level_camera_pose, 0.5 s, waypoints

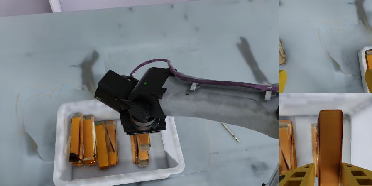R 13 592 340, 0 93 36, 99 -4 10, 27. L -357 398 381, 0 88 47, 100 0 0, 93. Camera 703, 1 80 60, 100 -1 0
R503648335500593536599496510027 L411600345500588547600500500093

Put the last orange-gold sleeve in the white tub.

R503663333493592537599503513000
